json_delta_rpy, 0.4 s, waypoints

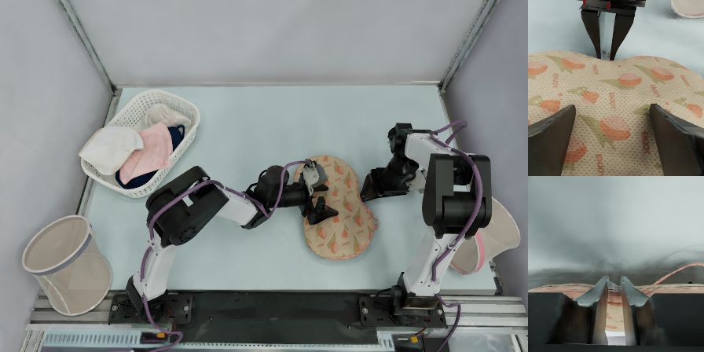R 313 -259 26, -6 15 -99, -99 -13 4, 14. L 280 -145 69, 21 -96 -20, -97 -23 10, 78. Camera -174 1 963, 51 3 -86, 2 -100 -2

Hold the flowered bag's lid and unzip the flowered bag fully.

{"right": {"position": {"x": 42.9, "y": 5.0, "z": -1.9}, "rotation": {"roll": -3.9, "pitch": -2.4, "yaw": 4.2}, "grip": 0.15}, "left": {"position": {"x": -8.9, "y": 8.8, "z": -27.2}, "rotation": {"roll": 4.5, "pitch": 2.9, "yaw": -0.2}, "grip": 0.89}}
